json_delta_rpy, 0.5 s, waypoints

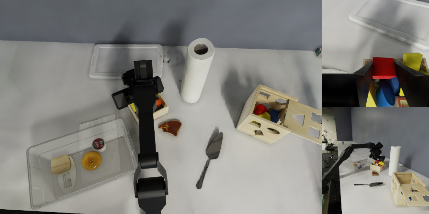R 565 123 80, 50 35 -79, 51 -86 -6, 34. Camera 148 -3 779, 45 2 -89, 4 -100 0

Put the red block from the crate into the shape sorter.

{"arm": {"position": {"x": -8.4, "y": -4.5, "z": 28.3}, "rotation": {"roll": 0.5, "pitch": -2.3, "yaw": 0.2}, "grip": 0.00}}
